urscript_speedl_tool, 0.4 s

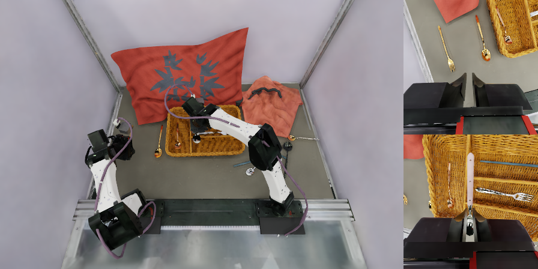R -62 850 518, -22 86 46, 97 17 14, 11. L -355 825 402, 19 71 68, 96 -1 -26, 15. Camera 963, -3 86 50, 100 4 0

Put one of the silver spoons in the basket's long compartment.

speedl(in_tool([0.027, -0.102, 0.069, -0.04, 0.00, 0.02]), a=5) # right
rq_move(255) # right
speedl(in_tool([0.000, 0.000, 0.000, 0.00, 0.00, 0.00]), a=5) # left
rq_move(211) # left
